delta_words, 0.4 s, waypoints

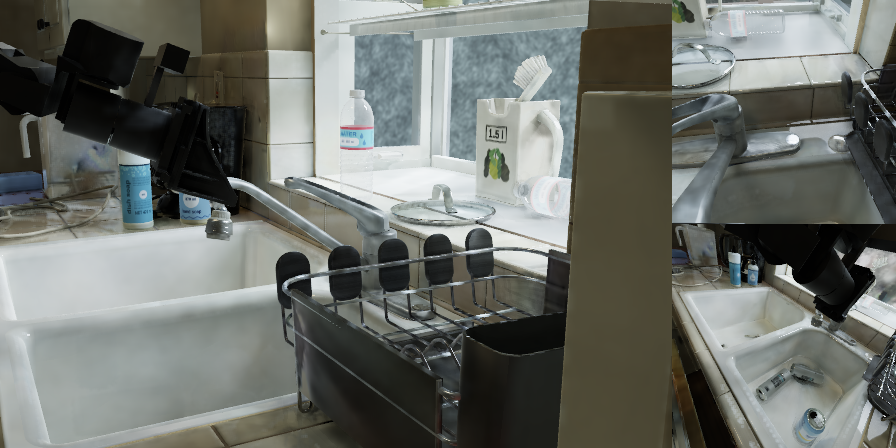R -131 147 838, 89 36 30, 32 -1 -95, 14. Camera 320, 0 21 98, 100 0 0

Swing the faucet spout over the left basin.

R left 4 down 17 away 48 tipaway 1 cw 2 tipleft 1 close 1
